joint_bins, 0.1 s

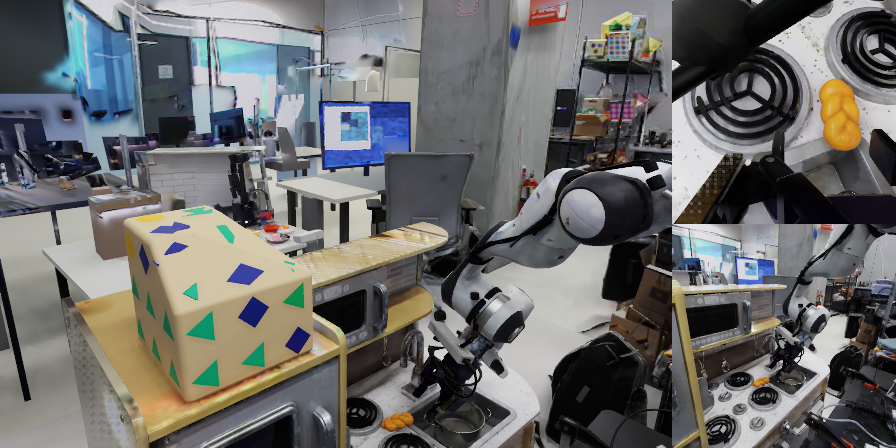R joints -10 58 -5 -95 75 136 31, 649 -50 73, 30 58 -76, 93 -35 10, 66. Camera 63 674 777, 75 -60 -28, -62 -78 0

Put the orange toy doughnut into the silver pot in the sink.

128 128 128 129 127 127 129 190
